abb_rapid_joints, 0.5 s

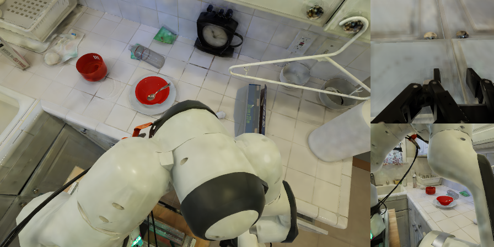R joints -27 50 -33 -129 108 131 -150, 259 -387 -109, 48 4 -88, -3 100 3, 40. Camera 166 -173 811, 35 15 -93, 40 -92 0
MoveAbsJ [-26.8,49.9,-32.6,-129.4,108.1,131.0,-150.1], vmax, fine, tool0;
g_MoveTo 39.8;

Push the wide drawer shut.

MoveAbsJ [-25.5,52.6,-31.1,-124.0,111.9,128.4,-148.2], vmax, fine, tool0;
g_MoveTo 39.4;
